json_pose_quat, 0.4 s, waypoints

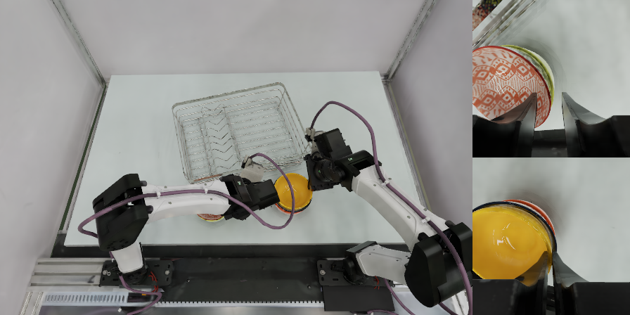R 229 -196 107, 41 21 -89, 22 -97 -13, 5. L 181 40 76, 56 9 -82, -29 -91 -30, 28. Camera -176 -5 945, 51 3 -86, 1 -100 -3
{"right": {"position": [0.229, -0.196, 0.107], "rotation": [0.087, -0.967, -0.094, -0.221], "gripper": 0.005}, "left": {"position": [0.181, 0.040, 0.076], "rotation": [0.104, -0.937, 0.185, -0.277], "gripper": 0.028}}

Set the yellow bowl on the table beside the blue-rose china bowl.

{"right": {"position": [0.228, -0.197, 0.139], "rotation": [0.085, -0.967, -0.092, -0.222], "gripper": 0.000}, "left": {"position": [0.181, 0.040, 0.077], "rotation": [0.105, -0.937, 0.185, -0.277]}}
